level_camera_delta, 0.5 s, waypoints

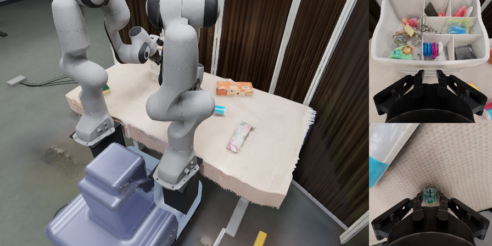R 10 850 943, -14 99 -8, 50 0 -87, 42. L -148 725 1335, 30 82 49, 85 -1 -52, 36. Camera 875, 0 68 73, 100 0 0

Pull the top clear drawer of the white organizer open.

R500500501500500500458 L501501499500501500501
